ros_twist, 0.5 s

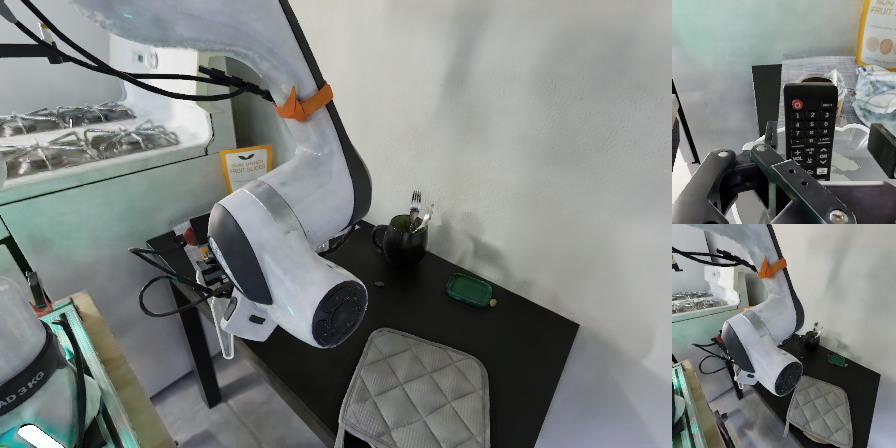R 315 24 154, 13 93 -35, 99 -14 1, 71. Camera 102 -438 513, 61 58 -53, 70 -71 3

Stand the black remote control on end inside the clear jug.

twist: {linear: {x: -0.007, y: -0.065, z: 0.084}, angular: {x: 0.00, y: -0.01, z: 0.00}}
gripper: {position: 0.070}
